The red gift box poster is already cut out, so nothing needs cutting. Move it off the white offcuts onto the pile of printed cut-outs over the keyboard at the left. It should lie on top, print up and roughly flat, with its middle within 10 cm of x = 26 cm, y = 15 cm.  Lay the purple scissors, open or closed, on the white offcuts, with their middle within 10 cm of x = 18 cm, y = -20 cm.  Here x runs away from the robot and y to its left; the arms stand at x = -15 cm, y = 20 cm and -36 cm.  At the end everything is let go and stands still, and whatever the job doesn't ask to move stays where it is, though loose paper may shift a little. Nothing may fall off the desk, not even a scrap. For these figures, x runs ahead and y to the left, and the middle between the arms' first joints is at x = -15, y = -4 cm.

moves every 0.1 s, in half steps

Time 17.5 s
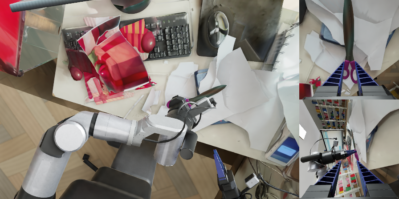C613 R525709122467526591509596475051e561627041 L500735155520598503553492416035e425653161

L500502500500500500517
L500502500500500500515
hold
hold
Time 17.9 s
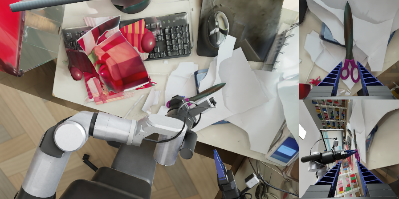C613 R525709122467526591509596475051e561627041 L500736155520598503553492416051e425653162

hold
hold
L494474498
L488448497
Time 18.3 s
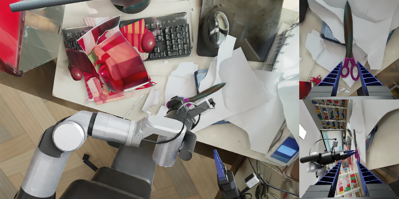C613 R525709122467526591509596475051e561627041 L499733155519598503553492416051e424651163

L481424503502500501505
L470416502500502500505
L465408505501502498509
L461406506501500498507
